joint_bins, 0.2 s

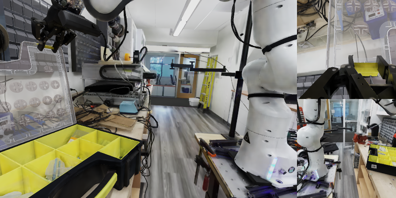R joints 1 14 -2 -99 -27 152 39, 779 -41 397, 62 -24 -75, 36 93 0, 43. Camera 382 472 337, 4 -98 -20, -100 -5 5

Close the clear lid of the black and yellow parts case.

131 108 130 108 132 119 128 9
